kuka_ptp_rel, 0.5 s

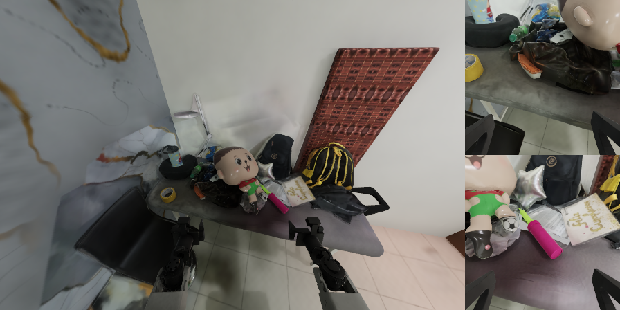R joints 31 -3 -3 125 -3 -26 0, 443 -254 246, 93 -2 -37, -2 -100 2, 89. L joints -31 3 4 -126 4 25 0, 445 254 249, 93 3 -36, 3 -100 0, 89. Torso joints -69. Base. Camera 153 60 878, 79 1 -61, 0 -100 0

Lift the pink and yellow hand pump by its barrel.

SET_base({forward 23.2, left 9.3, turn_left -1.08})
